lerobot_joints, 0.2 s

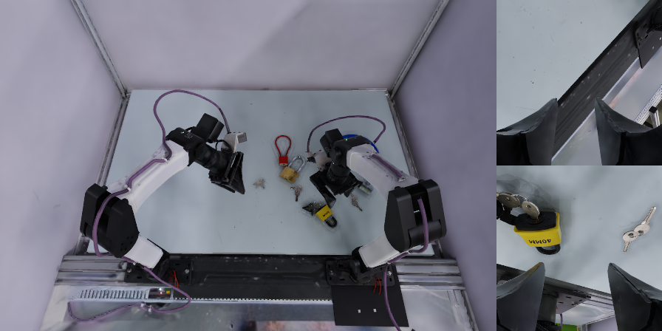R joints 18 89 61 -62 1 -16, 219 -252 75, 1 -3 -100, 54 -84 3, 63. L joints -30 86 71 -53 35 -12, 206 65 170, -3 -65 -76, -42 -68 60, 35. Camera -186 26 966, 51 1 -86, 1 -100 0
{"right_j1.pos": 17.8, "right_j2.pos": 89.2, "right_j3.pos": 60.7, "right_j4.pos": -62.2, "right_j5.pos": 1.3, "right_j6.pos": -15.7, "right_grip.pos": 73, "left_j1.pos": -30.0, "left_j2.pos": 86.4, "left_j3.pos": 71.1, "left_j4.pos": -53.5, "left_j5.pos": 35.1, "left_j6.pos": -11.7, "left_grip.pos": 41}

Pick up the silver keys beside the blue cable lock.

{"right_j1.pos": 10.1, "right_j2.pos": 95.5, "right_j3.pos": 67.2, "right_j4.pos": -65.2, "right_j5.pos": 1.5, "right_j6.pos": -22.6, "right_grip.pos": 74, "left_j1.pos": -30.0, "left_j2.pos": 86.4, "left_j3.pos": 71.1, "left_j4.pos": -53.5, "left_j5.pos": 35.1, "left_j6.pos": -11.7, "left_grip.pos": 42}
